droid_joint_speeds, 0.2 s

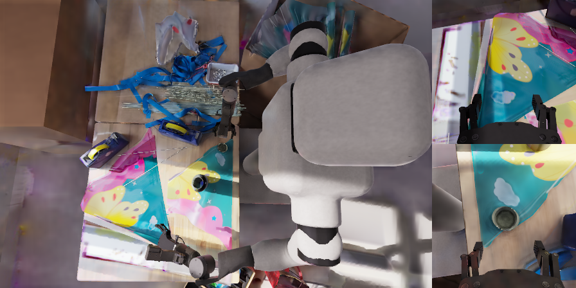R joints -25 32 -18 -112 -29 19 59, 190 -112 98, 7 53 -85, 99 -12 0, 72. L joints 13 20 -13 -98 -6 30 -29, 468 333 195, 80 -21 -57, -26 -97 -1, 72. Camera 226 105 1126, 0 -17 -99, -100 -2 0

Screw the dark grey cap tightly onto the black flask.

[0.18, -0.23, -0.28, 0.37, -0.16, -0.06, -0.19, 0.00, 0.00, 0.00, 0.00, 0.00, 0.00, 0.00, 0.00, 0.00]
